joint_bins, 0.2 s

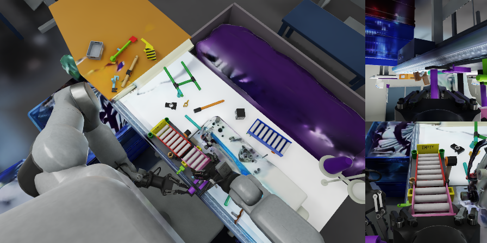R joints 18 50 -95 109 57 -17 -9, 313 59 88, -2 62 -79, 100 4 1, 80. L joints 32 -43 88 -92 161 37 36, 209 -3 32, 51 -82 -25, 85 53 0, 15. Camera 137 -34 1086, 24 25 -94, 73 -69 0

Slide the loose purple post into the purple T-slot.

128 128 128 128 128 128 128 113 127 128 128 128 127 128 127 0
